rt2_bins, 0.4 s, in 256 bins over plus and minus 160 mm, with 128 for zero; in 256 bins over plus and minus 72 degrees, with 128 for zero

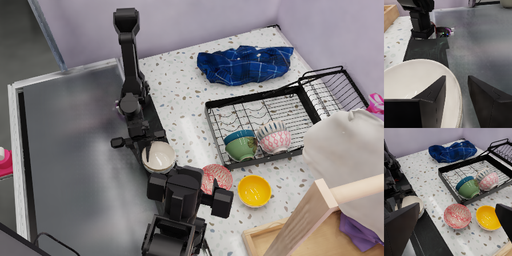R 35 -253 357, 50 70 -51, 82 -57 1, 83. L -63 -9 90, -10 -91 -41, -99 13 -4, 23. Camera -89 -564 1065, 19 53 -83, 94 -34 0

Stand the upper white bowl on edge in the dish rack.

0 128 128 128 128 128 128 8 128 128 128 127 128 128 255
